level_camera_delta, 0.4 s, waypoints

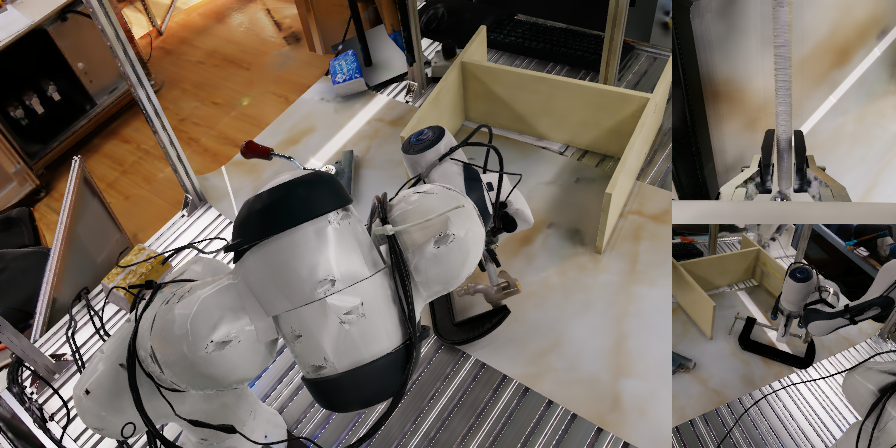R 86 941 686, 26 97 -2, 97 -26 4, 15. Camera 992, -15 74 65, 98 20 0

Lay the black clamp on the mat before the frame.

R498488502502474499485
